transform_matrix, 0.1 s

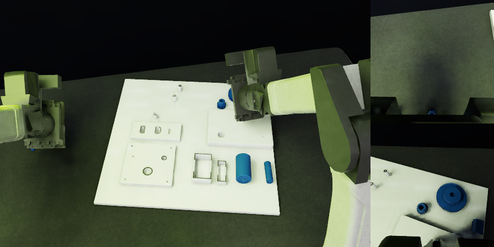R 463 -232 33, 72 4 -69, 5 -100 -1, 9. L 471 205 16, 63 -11 -77, -17 -99 0, 31. Camera -131 12 717, 65 -12 -75, -19 -98 0
right matrix: 0.688 0.045 0.724 0.463 0.027 -0.999 0.036 -0.232 0.725 -0.005 -0.689 0.033; gripper: 0.009
left matrix: 0.755 -0.167 0.634 0.471 -0.126 -0.986 -0.109 0.205 0.643 0.002 -0.766 0.016; gripper: 0.031

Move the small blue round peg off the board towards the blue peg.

right matrix: 0.686 0.044 0.726 0.464 0.027 -0.999 0.036 -0.233 0.727 -0.005 -0.686 0.057; gripper: 0.000
left matrix: 0.750 -0.162 0.641 0.474 -0.123 -0.987 -0.104 0.205 0.650 -0.001 -0.760 0.019
